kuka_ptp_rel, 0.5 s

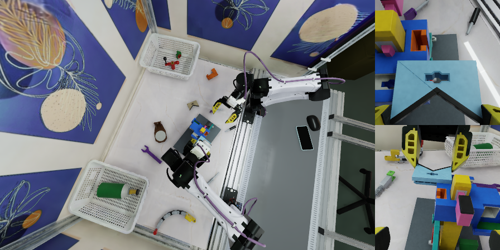R joints 14 42 23 1 -55 -21, 202 -115 210, 34 92 -19, 94 -33 11, 69. L joints -24 99 84 -68 49 85, 251 49 178, -26 -71 -66, -93 36 -3, 62. Camera 293 115 847, 8 -22 -97, -95 -31 -1

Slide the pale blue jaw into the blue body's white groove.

R: GRIP(70.3)
L: PTP_REL {A1 0.05, A2 -0.08, A3 -0.12, A4 0.78, A5 -0.12, A6 1.30}
L: GRIP(83.6)
